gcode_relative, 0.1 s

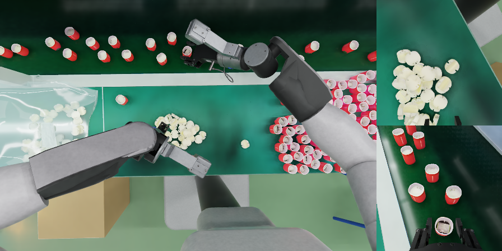R 516 107 28, 31 67 -67, 91 -42 0, 41. L 248 196 49, 0 0 -100, -86 51 0, 44. Camera 281 117 731, 0 -1 -100, -1 -100 1

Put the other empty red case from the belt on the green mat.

T1 G91 G1 X-0.3 Y-0.1 Z-0.3 A0.0 B0.0 C0.0 S38.1
T2 G91 G1 X0.0 Y0.0 Z0.0 A0.0 B0.0 C0.0 S43.1
